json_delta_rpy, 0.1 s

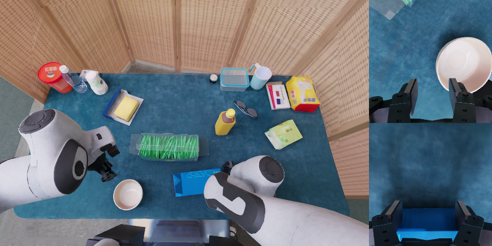R 329 -183 40, -4 14 -99, -97 -26 0, 56. L 310 252 177, -16 -13 -98, -74 -64 20, 34. Camera 252 -10 841, 37 3 -93, 11 -99 1

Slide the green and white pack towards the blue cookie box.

{"right": {"position": {"x": 7.5, "y": -10.5, "z": 8.6}, "rotation": {"roll": -0.1, "pitch": 0.2, "yaw": 0.2}, "grip": 0.59}}
